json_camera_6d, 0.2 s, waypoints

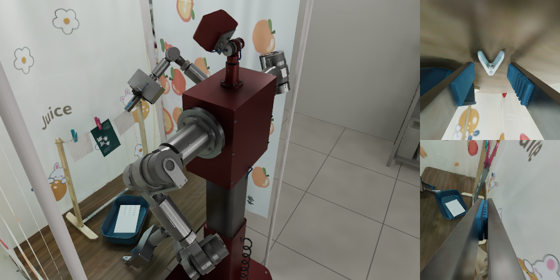R -356 -139 1381, -63 78 0, -75 -61 27, 1. L -315 470 1269, -60 56 57, -24 55 -80, 46. Camera 1142, 0 -82 -58
{"right": {"position": [-0.356, -0.139, 1.381], "rotation": [-0.214, -0.172, -0.962, -0.745, -0.608, 0.274], "gripper": 0.001}, "left": {"position": [-0.315, 0.470, 1.269], "rotation": [0.759, 0.620, 0.199, -0.244, 0.554, -0.796], "gripper": 0.046}}

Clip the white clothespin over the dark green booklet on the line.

{"right": {"position": [-0.356, -0.139, 1.381], "rotation": [-0.216, -0.172, -0.961, -0.746, -0.606, 0.275], "gripper": 0.000}, "left": {"position": [-0.318, 0.475, 1.275], "rotation": [0.762, 0.615, 0.202, -0.241, 0.559, -0.793], "gripper": 0.040}}
